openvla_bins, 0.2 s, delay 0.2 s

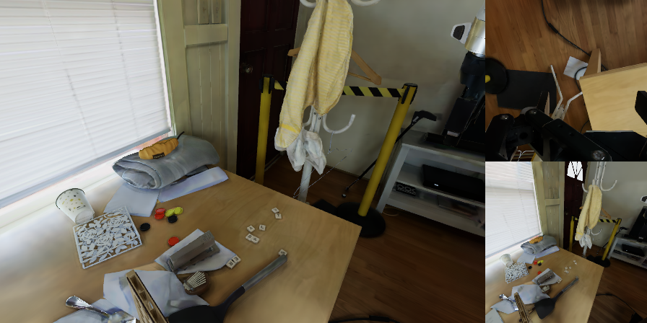R 444 -55 522, 15 77 62, -75 49 -44, 88. Camera 616, 4 -85 -52

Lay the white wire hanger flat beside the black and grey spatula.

127 127 150 134 121 136 255
